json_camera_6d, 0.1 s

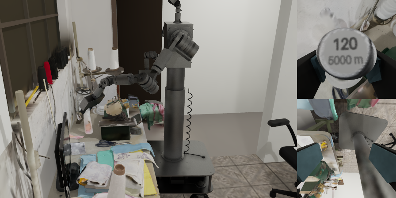R -5 -101 2274, 5 100 0, 99 -5 13, 81. L -409 75 1693, -54 61 58, 53 -30 79, 44. Base. Camera 841, 0 -94 -34
{"right": {"position": [-0.005, -0.101, 2.274], "rotation": [-0.131, 0.009, 0.991, 0.990, -0.050, 0.131], "gripper": 0.081}, "left": {"position": [-0.409, 0.075, 1.693], "rotation": [-0.656, -0.737, 0.163, 0.530, -0.295, 0.795], "gripper": 0.044}, "base": [0.000, 0.000, 0.000]}

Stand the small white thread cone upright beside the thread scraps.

{"right": {"position": [-0.005, -0.101, 2.274], "rotation": [-0.129, 0.010, 0.992, 0.990, -0.050, 0.129], "gripper": 0.082}, "left": {"position": [-0.389, 0.072, 1.648], "rotation": [-0.592, -0.768, 0.244, 0.644, -0.269, 0.716], "gripper": 0.037}, "base": [0.000, 0.000, 0.000]}
